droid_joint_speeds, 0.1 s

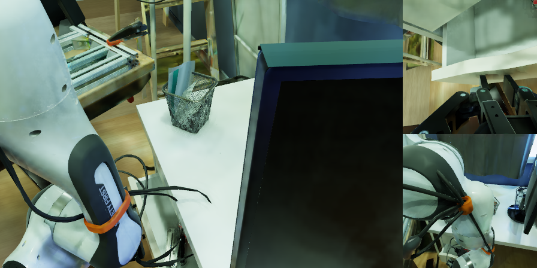R joints -17 74 -3 -110 56 127 55, 289 9 -188, -28 75 -60, 64 -32 -70, 26. Camera 717 -219 501, -48 55 -68, 75 66 0

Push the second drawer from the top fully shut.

[-0.04, 0.08, 0.18, 0.05, 0.19, 0.02, -0.06, 0.71]
